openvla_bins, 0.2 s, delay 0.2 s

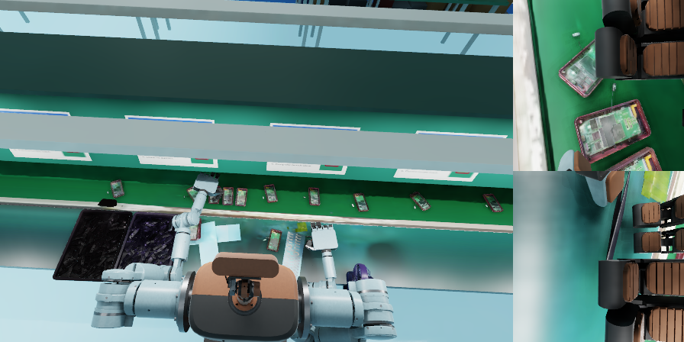R 289 325 1390, 3 44 90, -36 84 -40, 27, tips -73 -77 105, -74 -111 111, -53 -125 111, -14 -82 62, 6 -92 53. L -239 107 1472, -24 63 74, -20 -78 60, 117, tips -78 57 118, -105 186 106, -80 199 102, -12 82 61, 8 92 53. Camera 1338, 3 -57 -82

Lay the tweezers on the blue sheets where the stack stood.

128 129 129 128 128 128 48 128 128 128 128 128 128 128 128 128 128 128 128 128 128 128 128 128 128 128 128 128 208 128 128 128 128 128 128 128 128 128 128 128 128 128 128 128
